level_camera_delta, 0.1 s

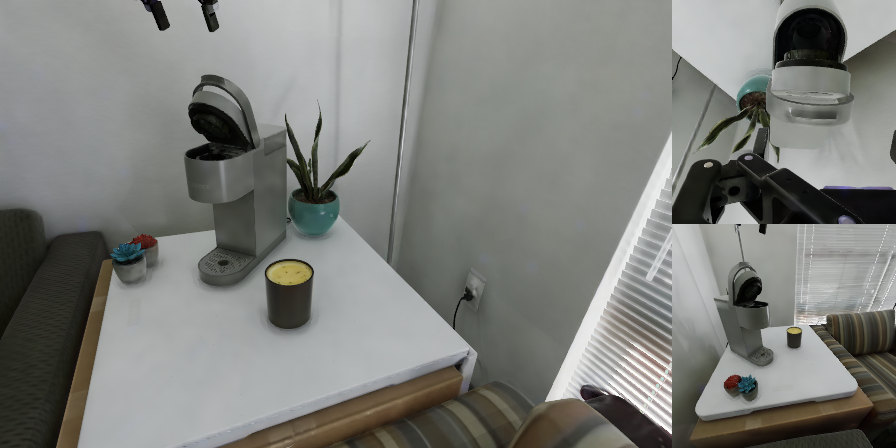R -234 -5 656, 13 93 35, -96 3 29, 88. Camera 478, 2 44 90, 100 -6 0

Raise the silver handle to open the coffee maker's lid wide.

R500499501500500500499
